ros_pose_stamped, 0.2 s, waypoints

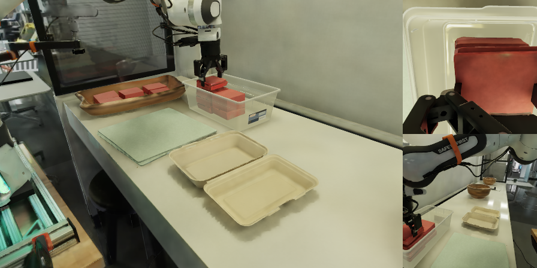R 739 75 104, 0 0 -100, 100 -10 0, 77. Camera 25 -689 409, 58 68 -45, 75 -66 -5
pose: {position: {x: 0.7389, y: 0.0753, z: 0.1044}, orientation: {x: 0.741, y: 0.672, z: -0.001, w: 0.003}}
gripper: {position: 0.0770}

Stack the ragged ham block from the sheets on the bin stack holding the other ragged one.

gripper: {position: 0.0884}
